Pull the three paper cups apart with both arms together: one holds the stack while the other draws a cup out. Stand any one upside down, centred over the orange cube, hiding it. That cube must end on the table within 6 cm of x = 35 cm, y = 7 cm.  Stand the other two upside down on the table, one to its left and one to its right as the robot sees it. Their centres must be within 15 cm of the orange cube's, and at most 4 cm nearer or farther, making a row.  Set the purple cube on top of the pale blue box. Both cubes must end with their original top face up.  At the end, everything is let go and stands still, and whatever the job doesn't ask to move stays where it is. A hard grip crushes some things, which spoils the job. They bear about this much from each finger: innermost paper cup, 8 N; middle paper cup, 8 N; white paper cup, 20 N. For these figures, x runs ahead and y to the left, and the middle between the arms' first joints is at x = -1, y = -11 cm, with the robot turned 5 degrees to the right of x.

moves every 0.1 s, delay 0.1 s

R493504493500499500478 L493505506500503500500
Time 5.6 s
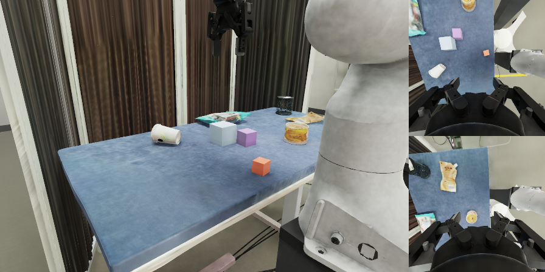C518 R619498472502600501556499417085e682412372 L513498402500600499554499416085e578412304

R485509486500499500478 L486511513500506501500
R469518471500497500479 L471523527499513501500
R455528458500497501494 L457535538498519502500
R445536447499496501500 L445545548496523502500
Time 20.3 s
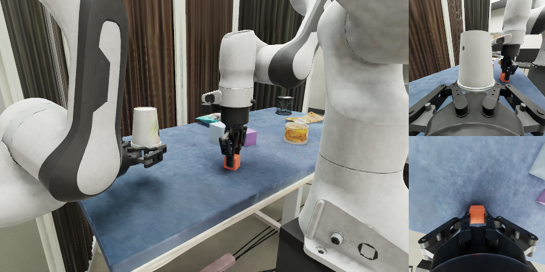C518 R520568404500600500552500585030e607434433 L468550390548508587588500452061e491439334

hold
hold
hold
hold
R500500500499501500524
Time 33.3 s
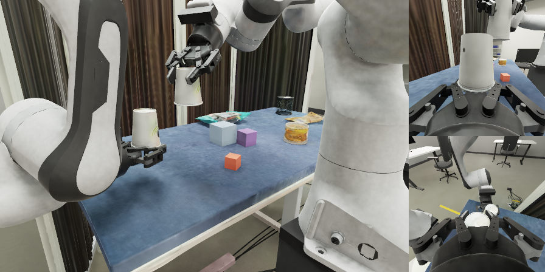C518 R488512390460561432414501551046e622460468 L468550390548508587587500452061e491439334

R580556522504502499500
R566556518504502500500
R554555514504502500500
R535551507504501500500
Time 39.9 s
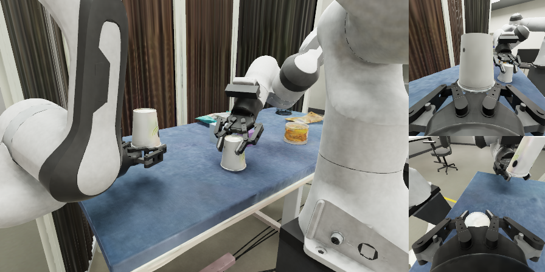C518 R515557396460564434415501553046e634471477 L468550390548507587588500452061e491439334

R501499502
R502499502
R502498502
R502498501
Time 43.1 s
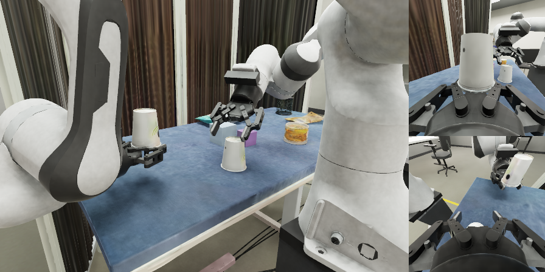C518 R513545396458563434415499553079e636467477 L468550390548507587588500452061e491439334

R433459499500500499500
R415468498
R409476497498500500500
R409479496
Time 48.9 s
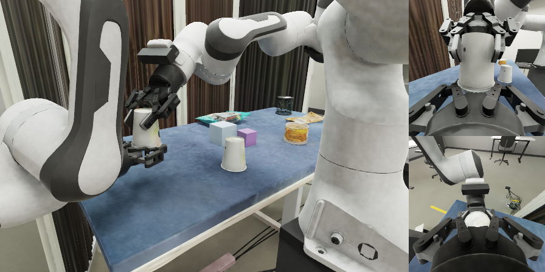C518 R461533378458562434415499553043e597475450 L468550390548507587588500452061e491439334

R500493499
R500489499
R500485499
R501475499
R501467500
R503461502
R504458503
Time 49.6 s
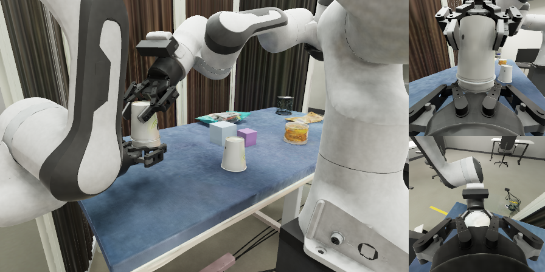C518 R460527377457561434415497552043e597473450 L468550390548507587588500452061e491439334

R505455504
R505454504500501497500
R514454504500501497500
R522456504500501496500
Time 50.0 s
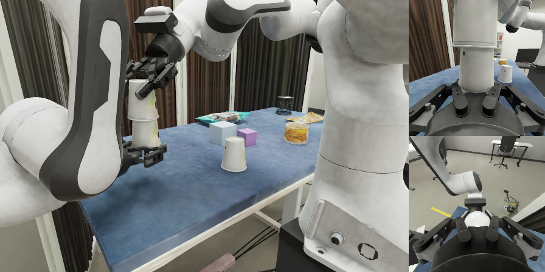C518 R460514377457561434415496552043e599467450 L468550390548507587588500452061e491439334

R547476505501501495500
R569495507502501495500
R578525508502501495500
R578546508501501496500
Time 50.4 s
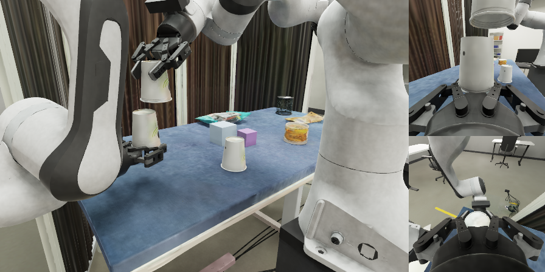C518 R470507377459563434414498552043e606460455 L468550390548507587588500452061e491439334

R565561506
R550568504e521507520
R532566501e507514511
R519561499501501503500
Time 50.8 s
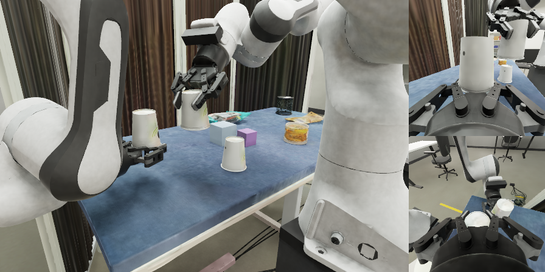C518 R490526380462565434415503552043e616458464 L468550390548507587588500452061e491439334

R507554497501500504500
R499551495500500504500
R494544493499499504500
R491539492499499504500
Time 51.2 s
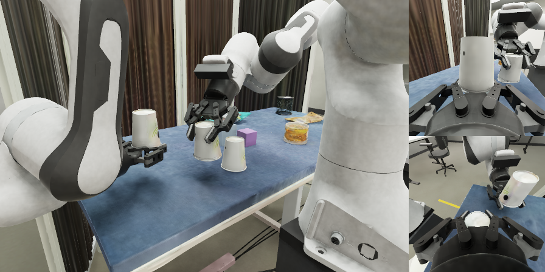C518 R496545381462567436416503553043e616462465 L468550390548508587588500452061e491439334

R488529493499499504500
R485522495499500505500
R484515496499500505500
R484512497499500505500
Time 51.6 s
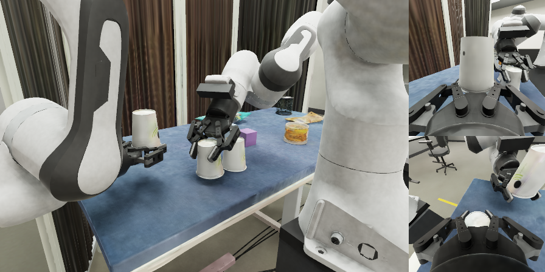C518 R497555380462566435415503553043e613468465 L468550390548508587588500452061e491439334

R485507497500500504500
R485504497500500504500
R486501496500500504500
R486500496500500504500
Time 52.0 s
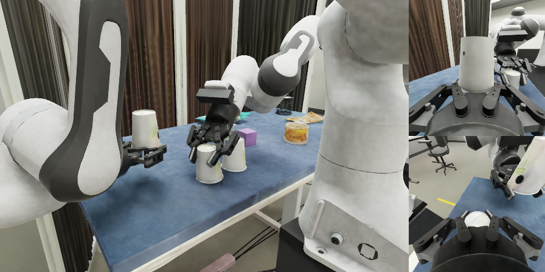C518 R497558381462566435415503553043e612470465 L468550390548508587588500452061e491439334

R487499496500500504500
R487500496500500504500
R488500496499500503500
R491501497
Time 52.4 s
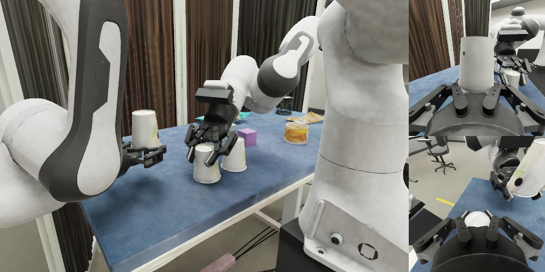C518 R495558380461566436415501553043e612471464 L468550390548508587588500452061e491439334

R495500498
R498499499
R501498500
R502498500
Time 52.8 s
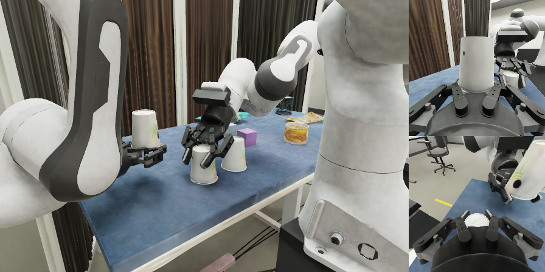C518 R493558380459564435415500553043e611474464 L468550390548508587588500452061e491439334

R503498500
R503498500
R503498500500500500536
R503498500500500500536
R503498500500499500534
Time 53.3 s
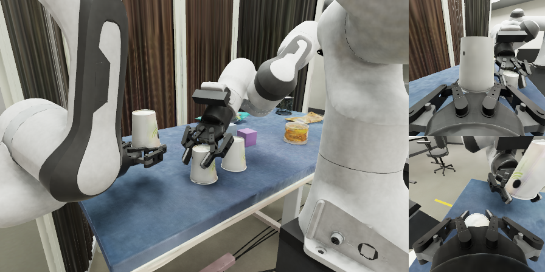C518 R493558379459564435415500553051e611474464 L468550390548508587588500452061e491439334

R503499500500499500522
R503488500500499500509
R503477501
R501458502
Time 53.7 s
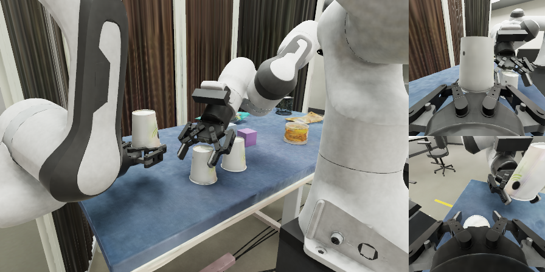C518 R492557379459563435415500553079e611473464 L468550390548508587588500452061e491439334

R501444505
R488440516503500498500
R477442526505500498500
R464452534506500497500
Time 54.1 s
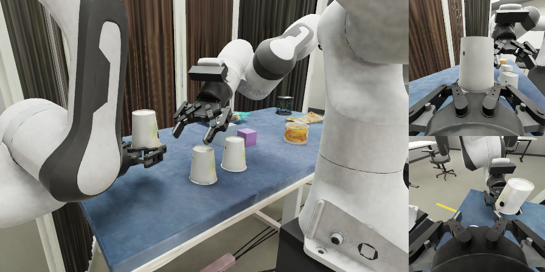C518 R489541380458561433415499553079e614470466 L468550390548508587588500452061e491439334

R452460538506500497500
R448470529505500498500
R447476517503500499500
R455489494
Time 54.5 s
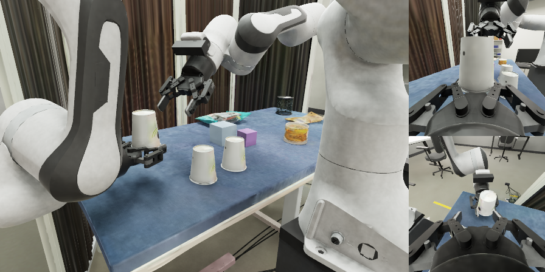C518 R478528392458565437416498554079e613466464 L468550390548508587588500452061e491439334

R462498476
R470509469
R475516468
R478518473
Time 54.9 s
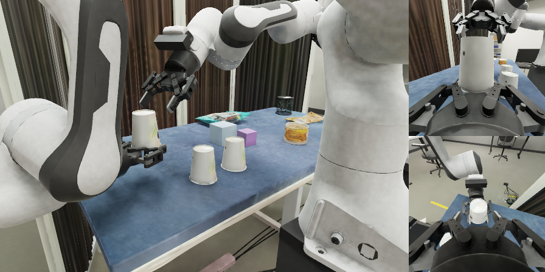C518 R469527388458567438416497554079e606467457 L468550390548508587588500452061e491439334

R479517477
R480513482
R482508485
R483504487
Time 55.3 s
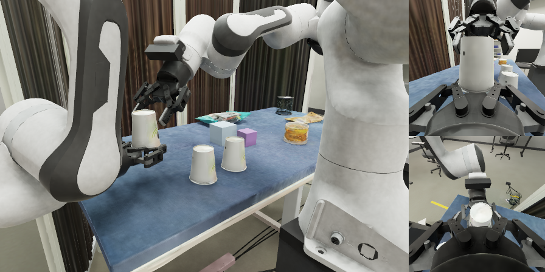C518 R465533382460567438415498553079e600470453 L468550390548508587588500452061e491439334

R484501488
R485500488
R485500488
R487499490
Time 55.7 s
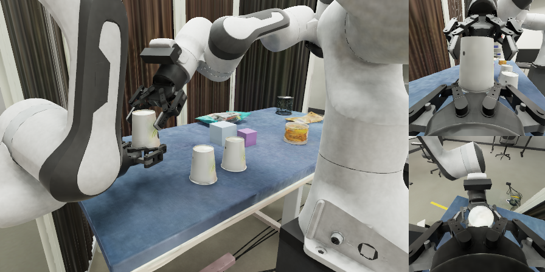C518 R463534379460567438415498553079e598472450 L468550390548508587588500452061e491439334

R489499493
R490498495
R491498496
R491498496
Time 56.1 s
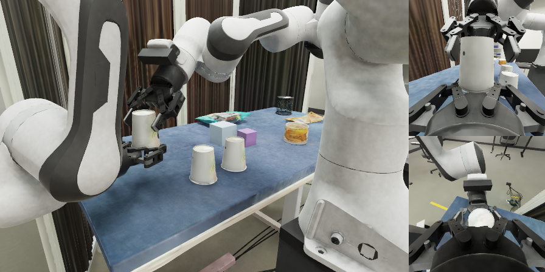C518 R462535378460567438415498553079e597472449 L468550390548508587588500452061e491439334

R491498496
R492498496
R495498497
R497499499
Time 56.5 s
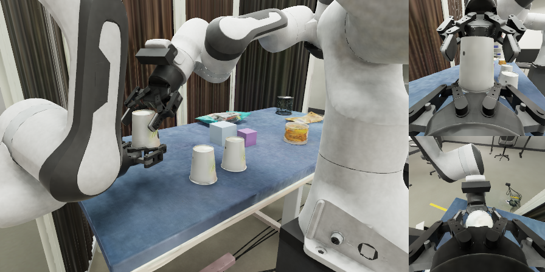C518 R461534377459566437416499554079e596473448 L468550390548508587588500452061e491439334

hold
hold
R502500502
R502500501
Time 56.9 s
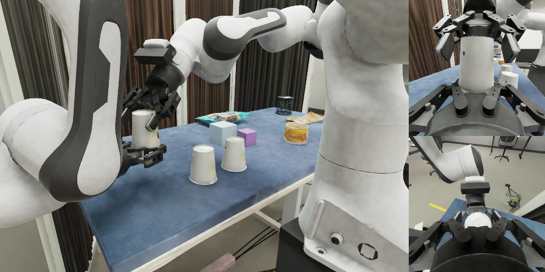C518 R460534377459566437415498553079e596473447 L468550390548508587588500452061e491439334

R502499500
R502499500
R502499500
R502499500
R502499500
R502499500
R502499500
R502499500
R502499500
R502499500
R502499500
R502499500
R502499500501499500464
R502499500501499500464
R502499500500499500465
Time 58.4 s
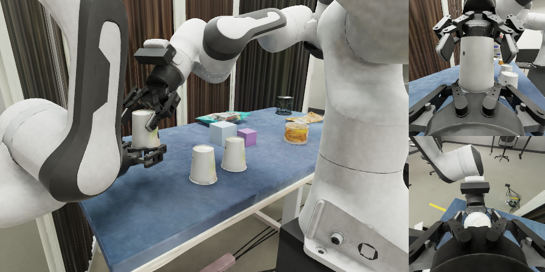C518 R460534377459566437415498553070e596473447 L468550390548507587588500452061e491439334

R502500500500499499480
R502501500
hold
hold
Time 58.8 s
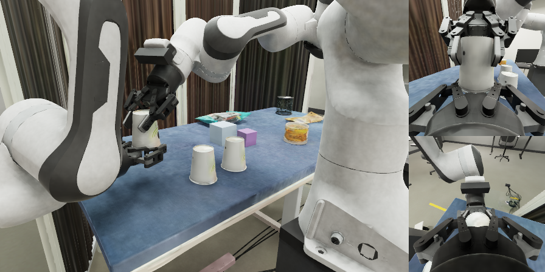C518 R460534377459566437415498553042e596472447 L468550390548507587587500452061e491439334

hold
L500501501500499500519
L500500501500499500519
L500501501500499500518
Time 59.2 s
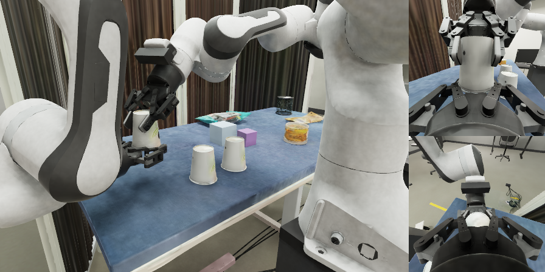C518 R460534377460566437415498552042e596472447 L468550390549507587587500451068e491439334

L500501501500499500506
R498487500
R498475499
R506464503500501501500
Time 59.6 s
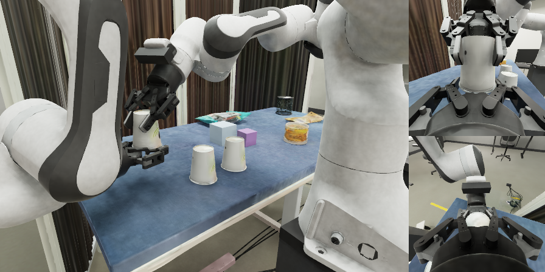C518 R461533377460566436415498552042e596472448 L468550390548507587587500451080e491439334

R514457508500502500500
R539473521500504499500 L495499493
R562492532499506497500 L490498484
R580508541499508497500 L484495473
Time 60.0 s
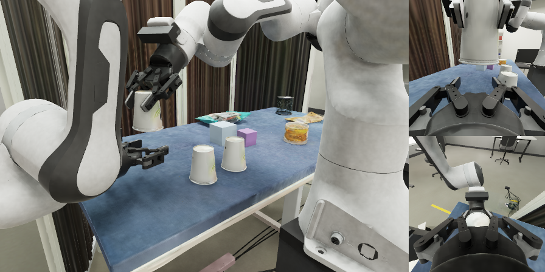C518 R464522379459565436415497552042e601466452 L468550390548507587588500452080e491439334

R590516544498510498500 L479493464
R593516543498511499500 L478485460495502503500
R593513539499511499500 L478480461490503505500
R591509537501511500500 L482468468480503510500
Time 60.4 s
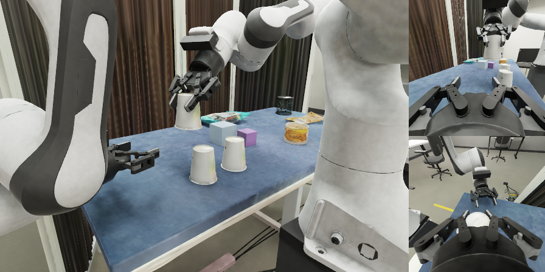C518 R488527393455564437419501559042e621458466 L463549381545509589589501455080e492438330

R588507536502511500500 L486455474473503514500
R586505537502511501500 L491449482468503517500
R584505537503511501500 L499445489467503518500
R575512534502510501500 L506451494471502516500
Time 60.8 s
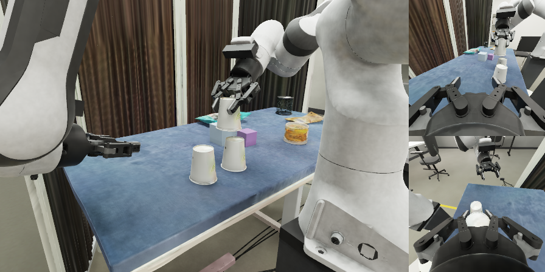C518 R514531406450564441425502566042e644452474 L455540372544534583588500453080e502427331

R566518530502509501500 L510460496475501513500
R544531520502506502500 L511473496482500510500
R524543511503504503500 L510484494486500507500
R507546504503502504500 L509493494491500504500
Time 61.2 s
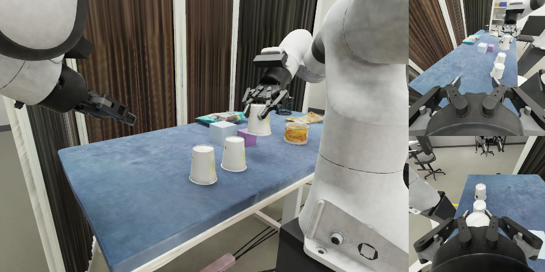C518 R535539415447565445431504572042e662450476 L455528372539557572588501452080e520413334

R496543499503501504500 L507499495494500502500
R489531496503500504500 L506501496496501501500
R485521497502499505500 L505501497496501501500
R483513500502499505500 L504500497496501501500
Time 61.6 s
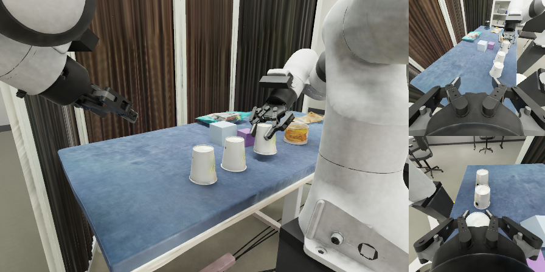C518 R540554416447566447432504573042e658453477 L456527371537561570588501453080e524411334

R483510502502500505500 L504499498496501501500
R484505501501500506500 L504498499497501501500
R485502499500500506500 L503497500
R485498498500500506500 L503496500
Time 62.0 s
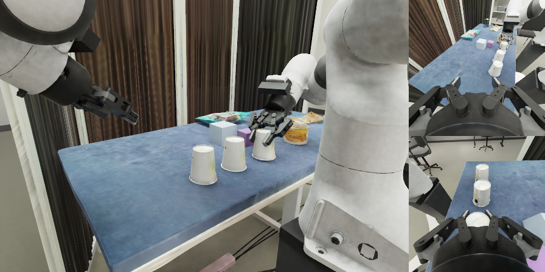C518 R539558416448567448432503573042e655453477 L456528370538563568588500452080e524411335

R484497498500500506500 L502497499
R484496498500500506500
R485497498500500506500
R487498498499500504500
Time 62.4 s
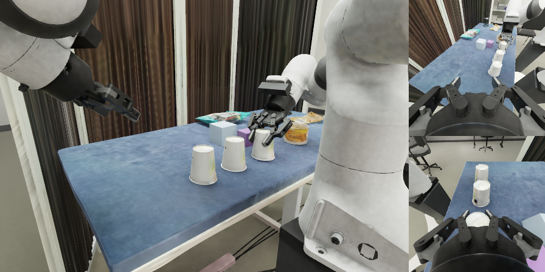C518 R538557416446567448432502573042e654454478 L457526370537563568588500452080e526410335

R490499498 L499502500
R494498499 L499501500
R497498500 L498501500
L498501500
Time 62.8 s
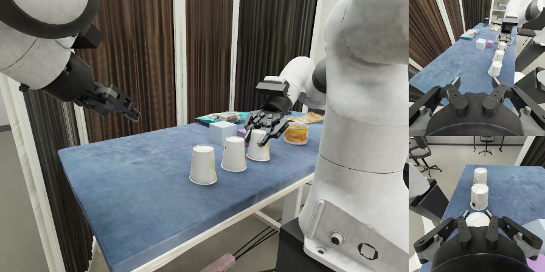C518 R535557416444564447431500573042e653457479 L457526370537563568588500452080e526410335

R502499501 L498501500
R502499501 L498501500
R502499501 L498501500
R503499501 L498501500
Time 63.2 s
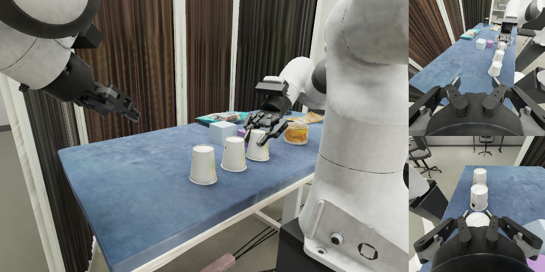C518 R535557416444564447432501573042e653458479 L457527370537563568588500452080e526410335

R503499501 L498501500
R503499501 L498501500
R503499501 L498501500
R503499501 L498501500
R503499501 L498501500
R503499501
R502499501
R502499500
R502499499
R503500498
R502500498
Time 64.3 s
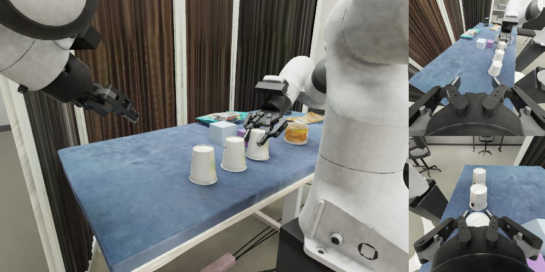C518 R535557416444565448432500573042e653457478 L457527370537564568588500452080e526410335

R502500498
hold
hold
hold
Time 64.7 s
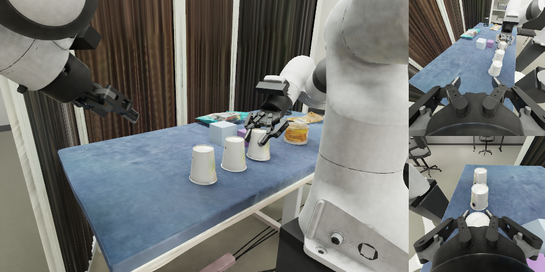C518 R535557416444565448432500573042e653457478 L456527370537564568588500452080e525410335

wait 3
R499500500500500500537
R499500500500500500537
R500501500500500500536
R500501500500500500524
